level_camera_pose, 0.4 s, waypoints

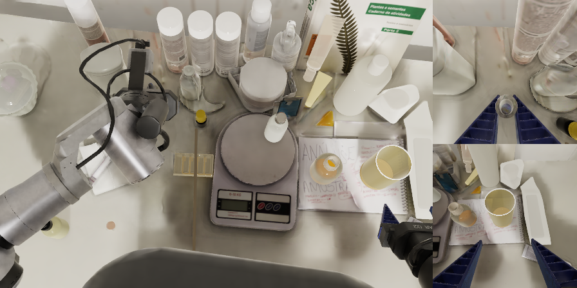R 331 752 110, 4 71 71, 100 0 -5, 78. L -129 842 364, 4 77 64, 100 0 -6, 22. Camera 889, 0 96 29, 100 0 0
R583688278504571571600500495078 L468710341504577564600500494022

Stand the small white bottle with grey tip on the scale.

L469706341504577564600500494000
